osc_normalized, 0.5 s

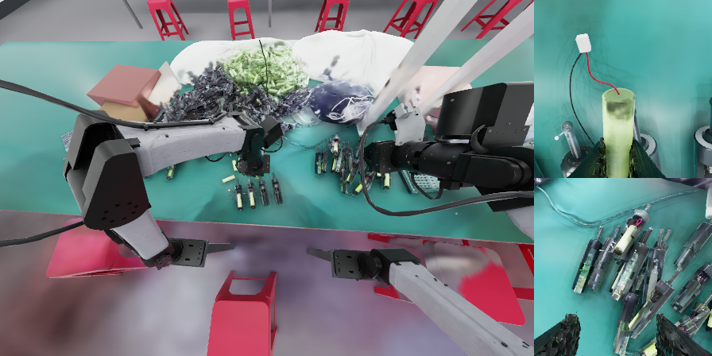R 284 -268 216, 61 14 -78, 22 -97 1, 46. L 283 55 46, 2 -1 -100, 3 -100 1, 14. Camera 48 -14 563, 39 5 -92, 6 -100 -3

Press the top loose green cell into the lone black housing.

[0.000, 0.000, 0.000, 0.000, 0.000, 0.000, 0.03, -0.310, -0.078, 0.002, -0.024, 0.015, 0.182, 1.00]
